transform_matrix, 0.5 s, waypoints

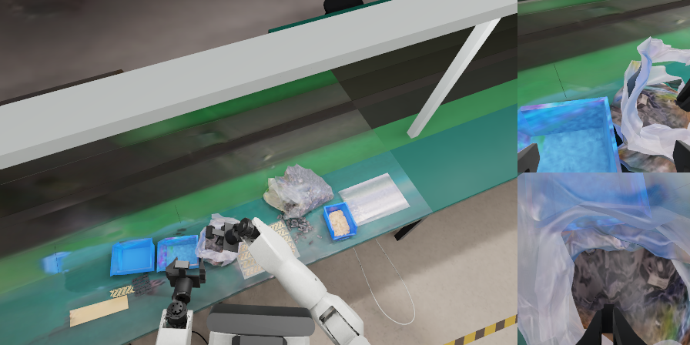R 493 169 125, -1 59 -81, 100 3 1, 8. L 406 264 173, 92 3 -38, 2 -100 -1, 89. Camera 78 9 1430, 49 2 -87, 6 -100 1
right matrix: -0.025 1.000 -0.008 0.493 0.810 0.025 0.585 0.169 0.585 0.008 -0.811 0.125; gripper: 0.008
left matrix: 0.383 0.025 0.924 0.406 -0.003 -1.000 0.028 0.264 0.924 -0.013 -0.382 0.173; gripper: 0.089

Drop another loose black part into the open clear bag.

right matrix: -0.022 1.000 -0.001 0.491 0.813 0.019 0.582 0.191 0.582 0.012 -0.813 0.109; gripper: 0.000
left matrix: 0.380 0.023 0.925 0.407 0.001 -1.000 0.025 0.263 0.925 -0.009 -0.380 0.175
